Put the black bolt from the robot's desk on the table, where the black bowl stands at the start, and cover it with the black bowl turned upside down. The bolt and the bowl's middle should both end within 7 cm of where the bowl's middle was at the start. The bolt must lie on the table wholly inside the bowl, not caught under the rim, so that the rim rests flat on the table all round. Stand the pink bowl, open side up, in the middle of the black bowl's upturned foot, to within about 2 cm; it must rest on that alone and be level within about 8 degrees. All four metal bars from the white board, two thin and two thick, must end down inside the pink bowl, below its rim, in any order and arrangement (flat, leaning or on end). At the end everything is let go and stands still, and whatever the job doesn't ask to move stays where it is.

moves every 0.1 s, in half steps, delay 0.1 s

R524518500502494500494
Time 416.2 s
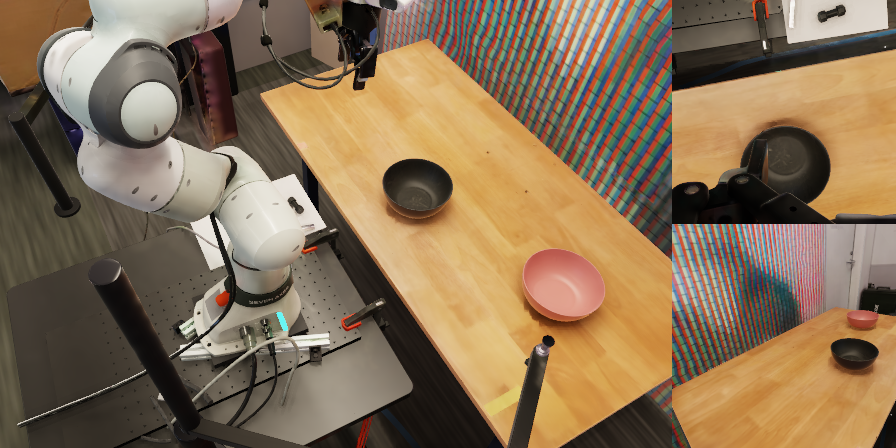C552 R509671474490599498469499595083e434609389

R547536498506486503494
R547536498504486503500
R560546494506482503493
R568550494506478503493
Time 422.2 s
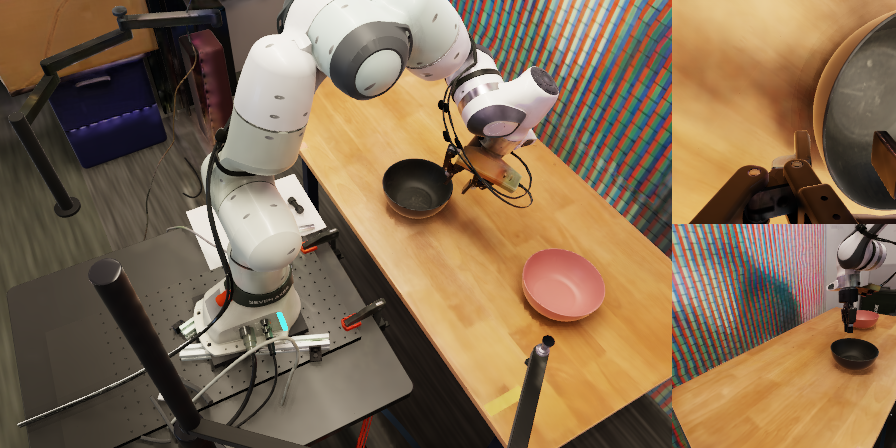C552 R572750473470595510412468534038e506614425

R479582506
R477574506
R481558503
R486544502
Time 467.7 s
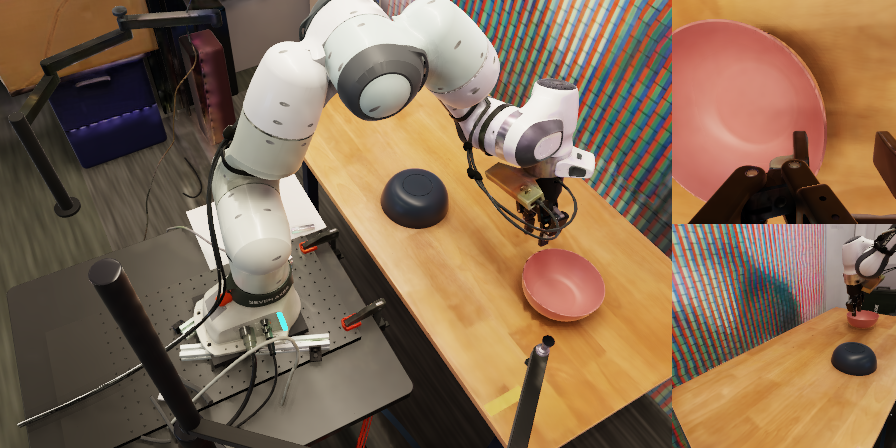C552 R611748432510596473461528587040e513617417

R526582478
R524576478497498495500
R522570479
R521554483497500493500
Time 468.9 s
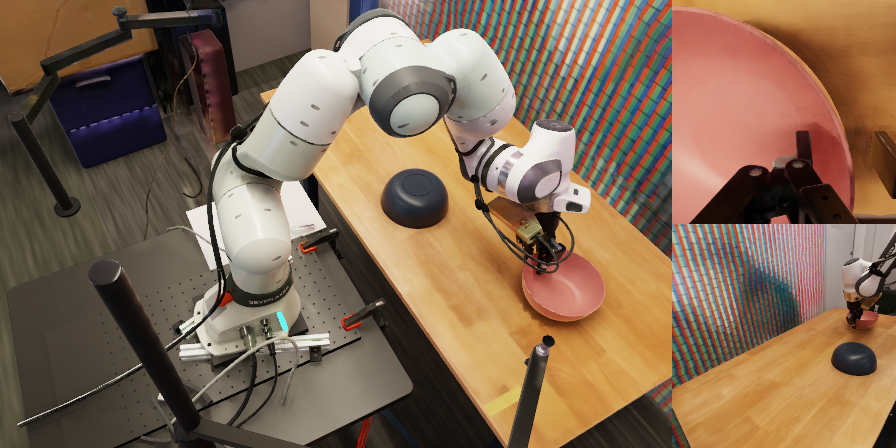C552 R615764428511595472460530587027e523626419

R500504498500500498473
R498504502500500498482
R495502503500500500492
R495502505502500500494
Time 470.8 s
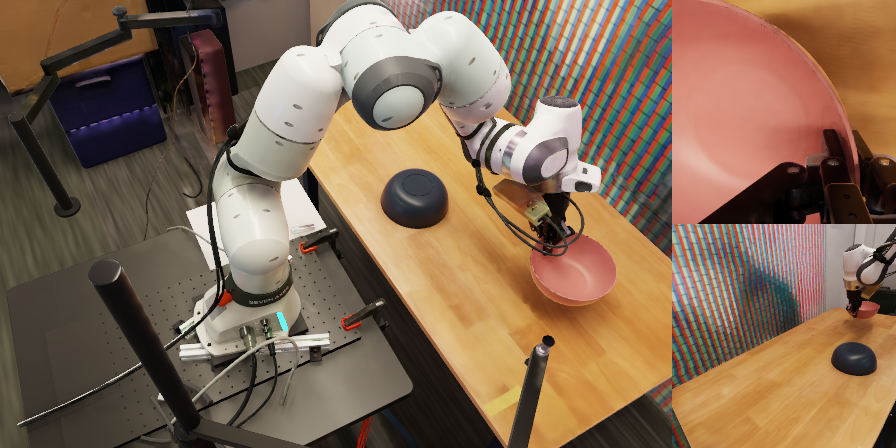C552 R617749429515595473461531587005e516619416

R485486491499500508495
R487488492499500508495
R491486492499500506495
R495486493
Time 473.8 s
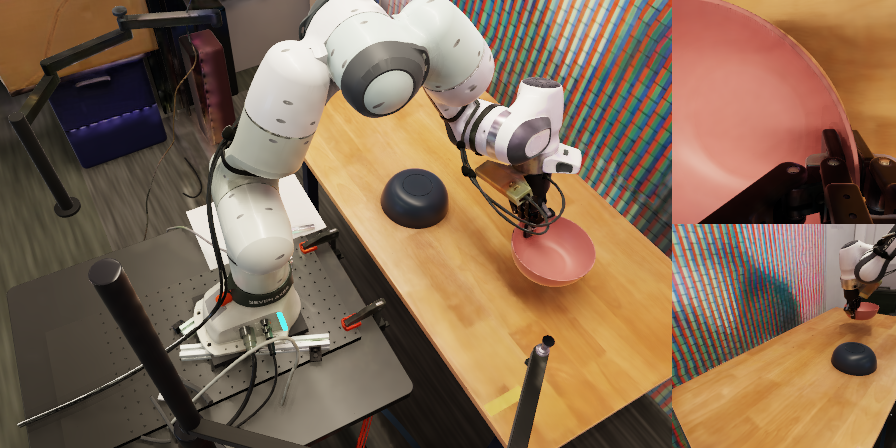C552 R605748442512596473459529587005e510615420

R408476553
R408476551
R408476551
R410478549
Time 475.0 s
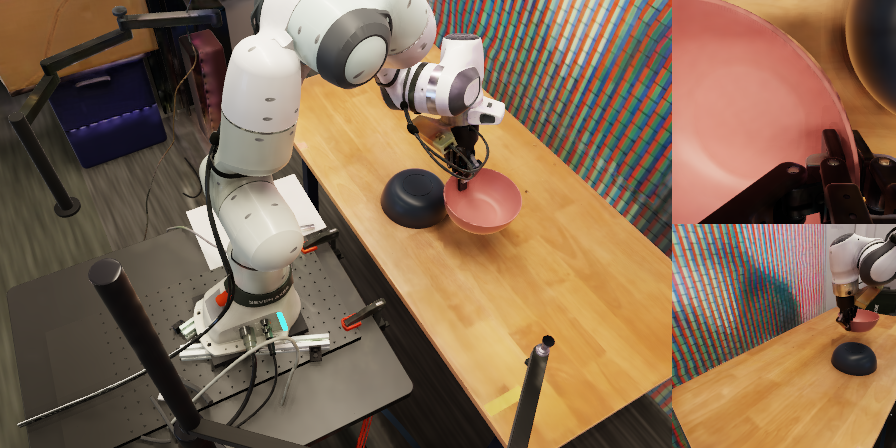C552 R572745473513596473459529586005e496610425

R412484550
R414486550
R414488550
R421490543
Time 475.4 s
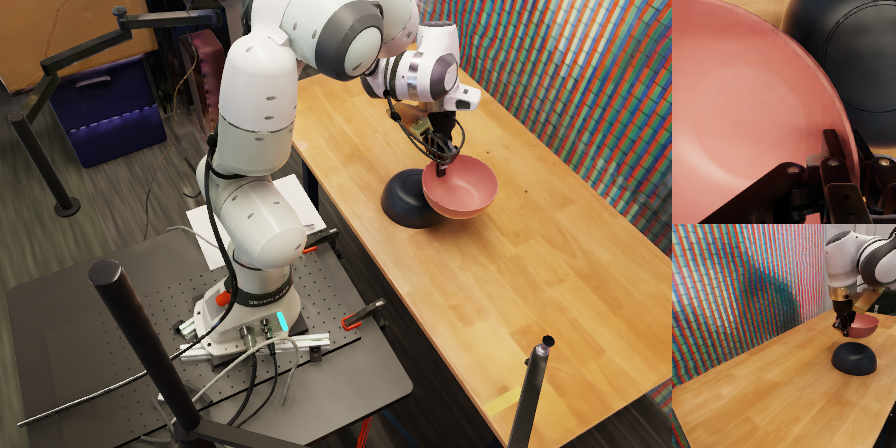C552 R561744483512596474459529586005e493609427

R428492538
R436494531
R445494527
R459496515
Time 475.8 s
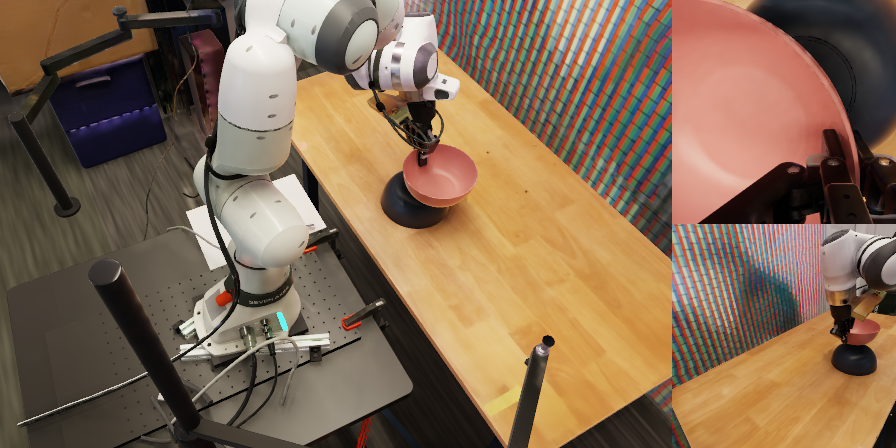C552 R552745491513596474459529586005e491609429

R465498512
R472500509498506500495
R474504510498506502495
R474504508
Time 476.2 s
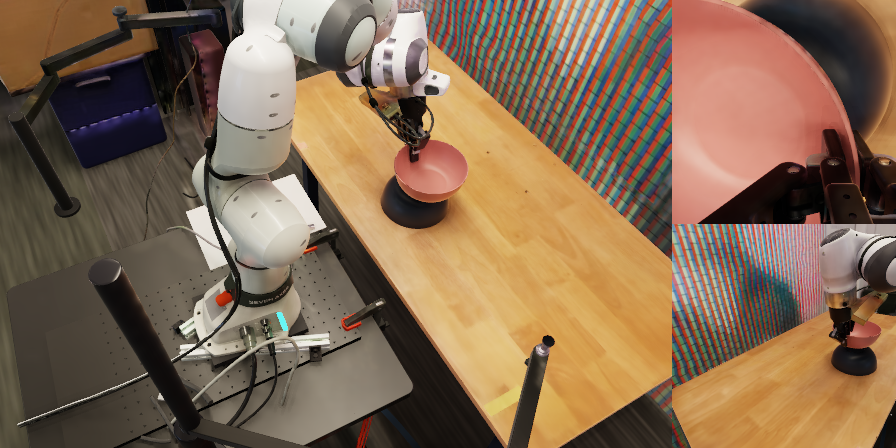C552 R548745493513596474459529587005e491609430

R476504508
R478506508
R483510507
R484512507
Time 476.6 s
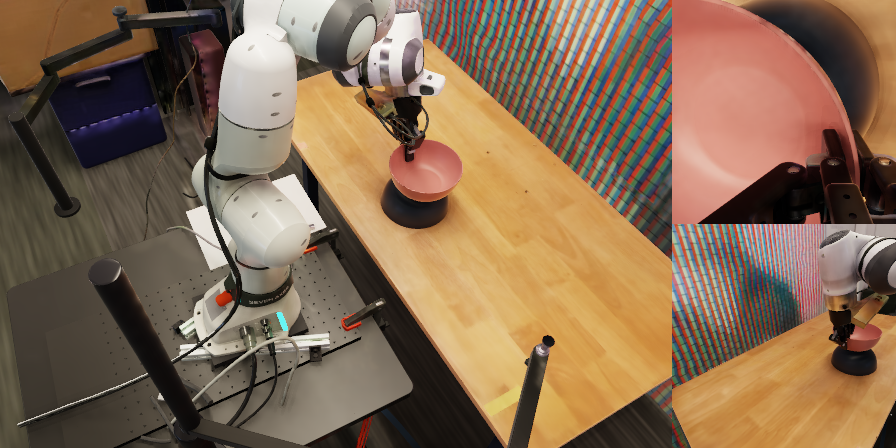C552 R546746495512596474459529587005e491610431

R489508504
R493504505
R495500503
R497498504
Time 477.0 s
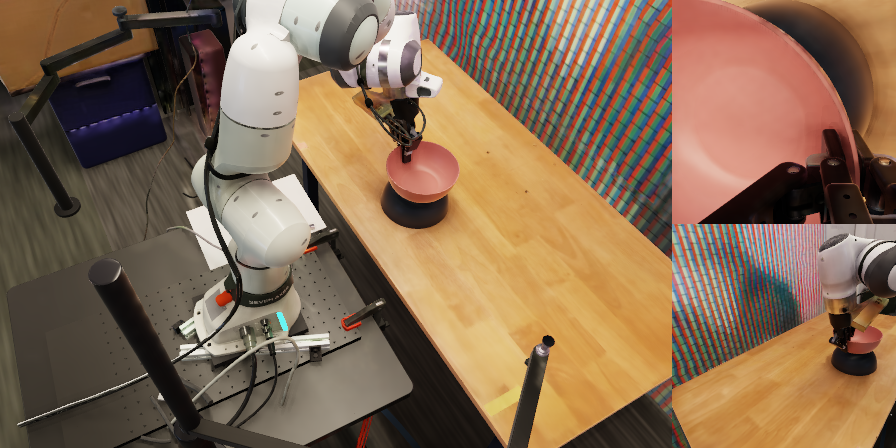C552 R545748495512596473460529587005e491610432

R495496503
R496496501
R496498501
hold
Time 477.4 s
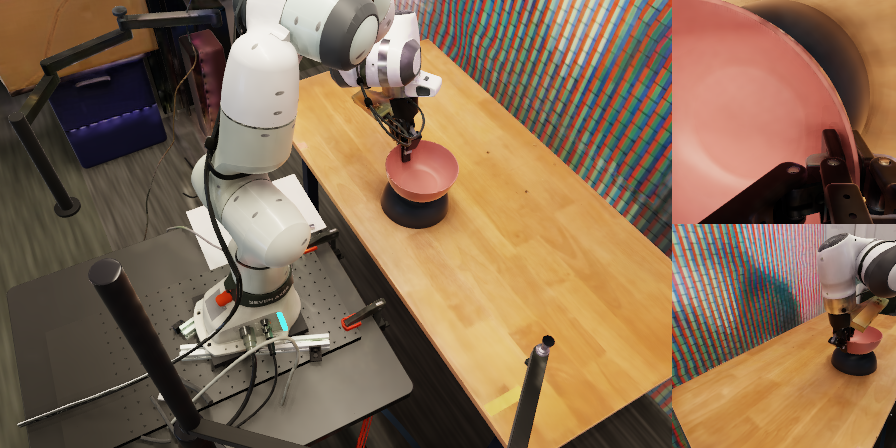C552 R544747496512596473461529587005e491610432

R501498496
R503498496
R505500497
R505500497
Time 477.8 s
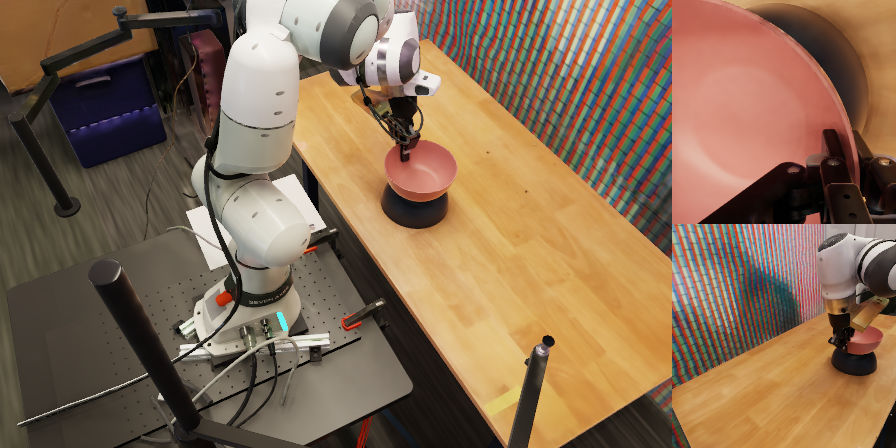C552 R544747496511595473461530587005e491610432

hold
hold
hold
hold
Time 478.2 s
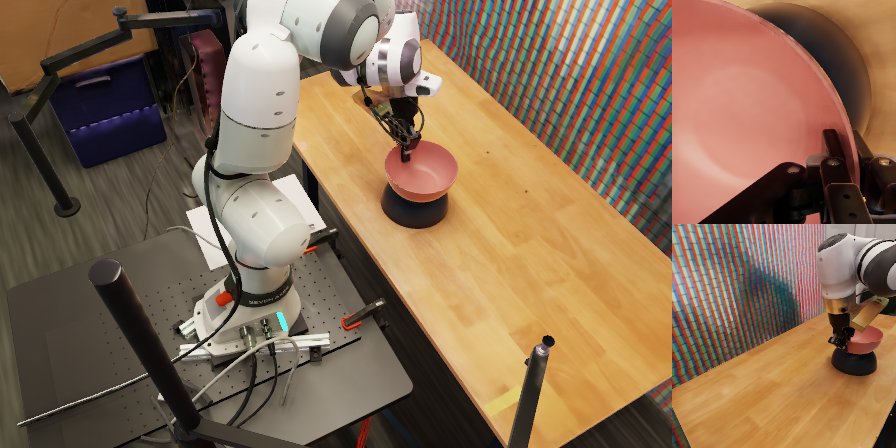C552 R545747495511595472461530587005e492610432

R500500500500498498527
R500500500500498498527
R500500500500498498525
R502500498500498498516
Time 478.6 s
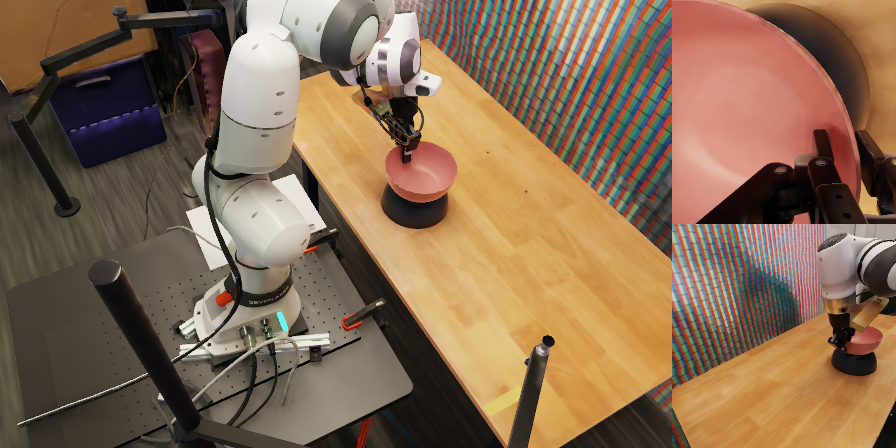C552 R544747496511595472461530587026e492610432

R502500498500498500506
hold
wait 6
R497474508
R493446515
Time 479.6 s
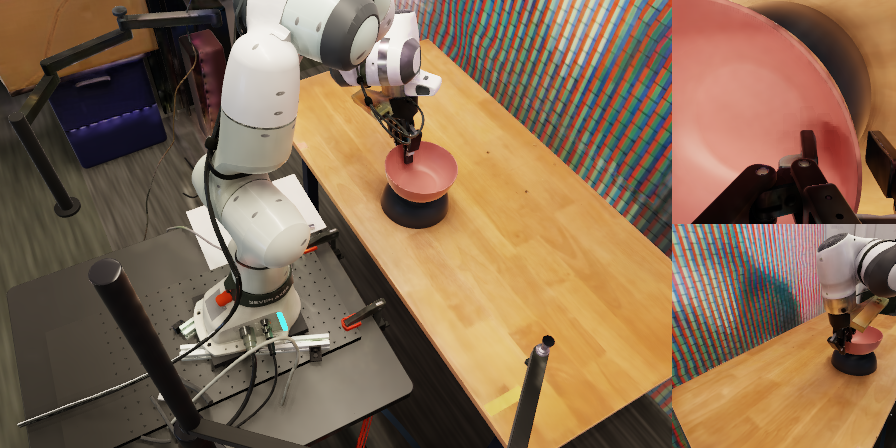C552 R545747496512595472460530587032e491610431

R484410524498494500500
R472382532495490503500
R443392527493476507500
R418414518490466510500
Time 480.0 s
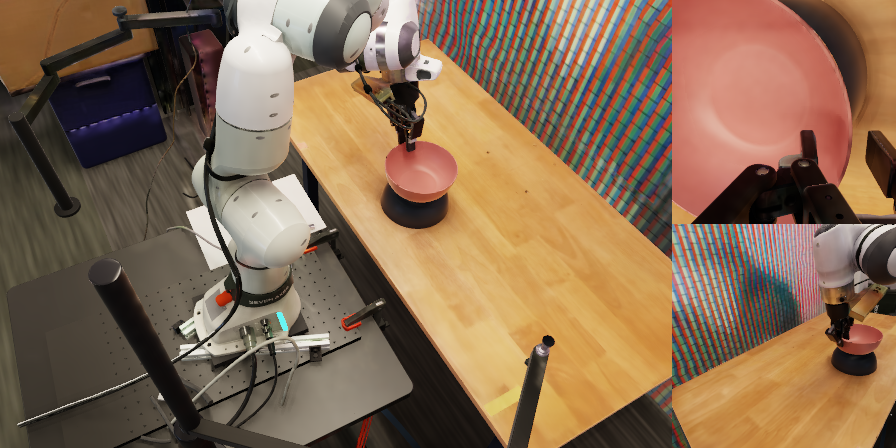C552 R544735499515595471455532583032e487608429

R400448505487458514500
R392474493487454516500
R391490483487452516500
R394498477487452516500
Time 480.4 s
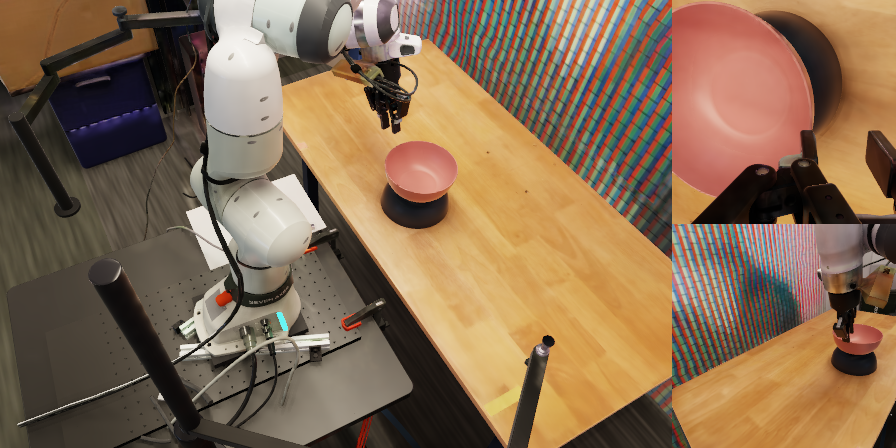C552 R532729501518593469435535568032e480605427

R397500474485452514500
R399502474485452514500
R401502475485452514500
R403504475485452514500
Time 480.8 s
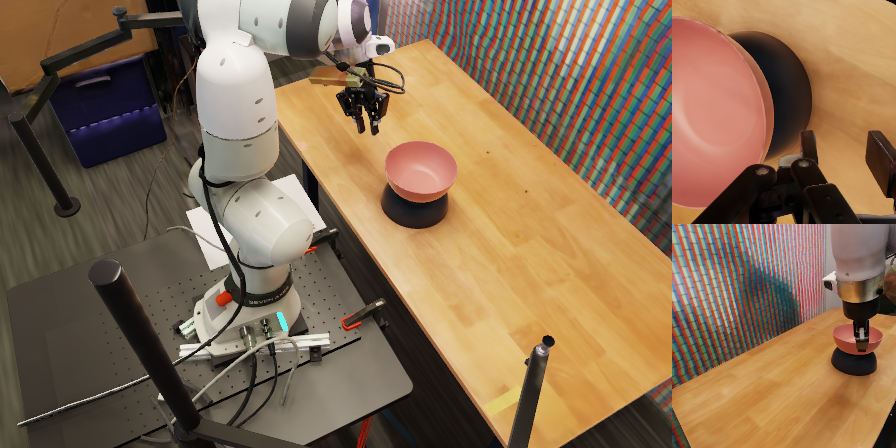C552 R519730500521592467418535546032e475604425

R407504474487452514500
R409506474487452514500
R409506472487452514500
R411508474488452512500
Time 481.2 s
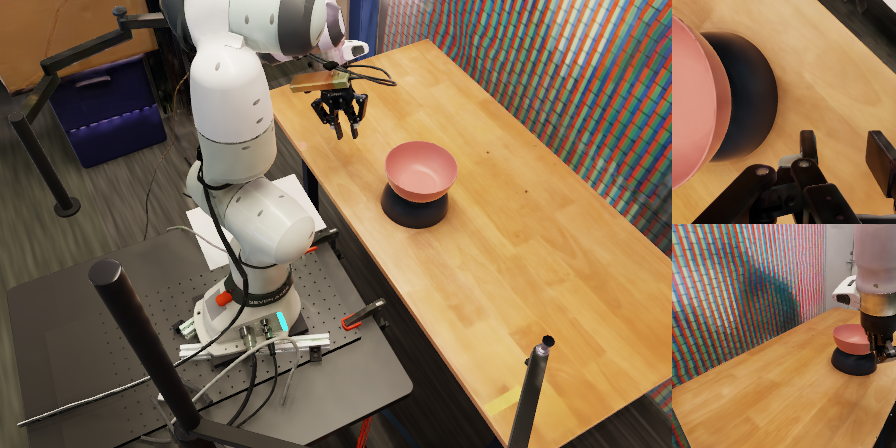C552 R507732497525591466408533520032e471603424

R411510476488452512500
R411510476488452512500
R412512479489452514500
R414512479489452514500
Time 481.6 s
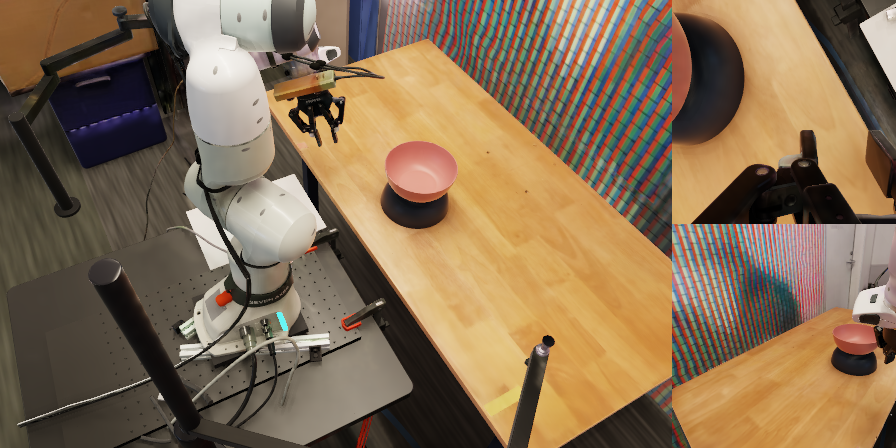C552 R495735495529589465404529493032e468603422

R414514479489452514500
R414514479489452514500
R412516479489452514500
R412518481489450514500
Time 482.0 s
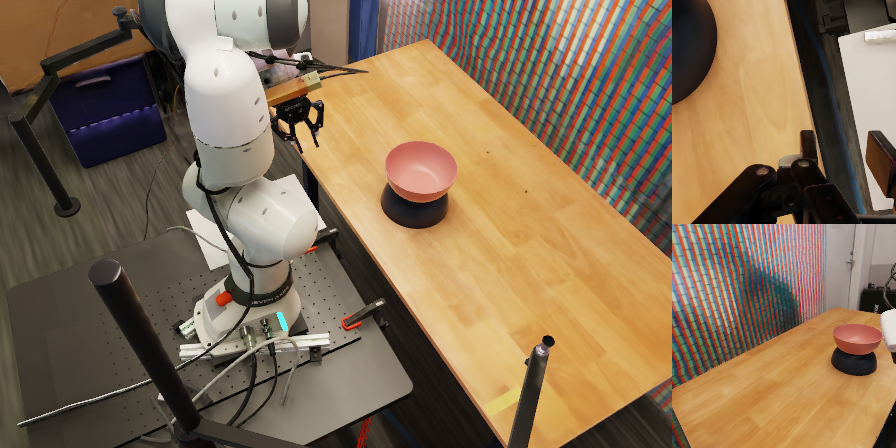C552 R484737492533588466409522466032e465603422

R412518481489450514500
R412520481489452514500
R410520478489452514500
R408522480489452514500
